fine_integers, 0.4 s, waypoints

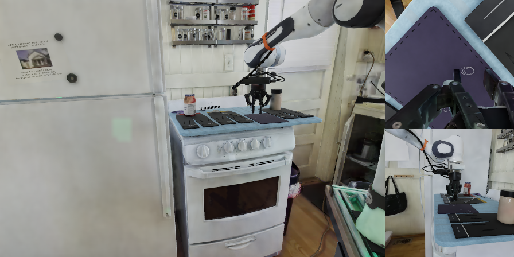R 436 416 90, 0 0 -100, 20 98 0, 34. Camera -641 331 311, 88 37 -28, 38 -92 -4
43587,41591,8970,-3174,-31206,-25,3437

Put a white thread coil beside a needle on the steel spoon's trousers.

43871,41385,5191,-3256,-31231,58,3383
